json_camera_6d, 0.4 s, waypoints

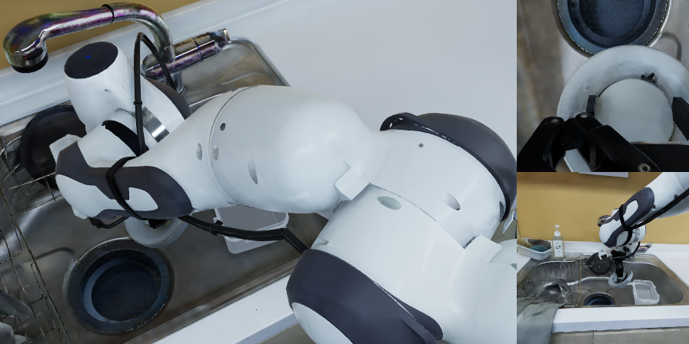R -179 56 1052, 6 57 82, -42 -73 54, 73. Camera 1153, 0 -59 -81
{"arm": {"position": [-0.179, 0.056, 1.052], "rotation": [-0.906, 0.377, -0.192, -0.419, -0.733, 0.536], "gripper": 0.073}}

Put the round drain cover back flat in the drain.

{"arm": {"position": [-0.258, 0.179, 1.132], "rotation": [-0.774, 0.109, -0.624, -0.508, -0.697, 0.507], "gripper": 0.033}}
